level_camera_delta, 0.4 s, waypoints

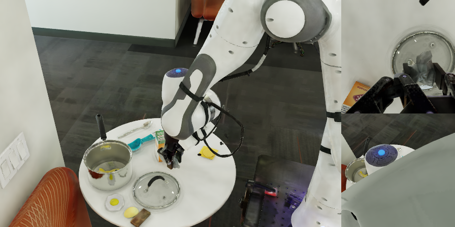R 13 825 846, -2 100 -1, -69 -2 -72, 38. Camera 973, 0 59 81, 100 0 0

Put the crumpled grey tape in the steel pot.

R317481569501500497462
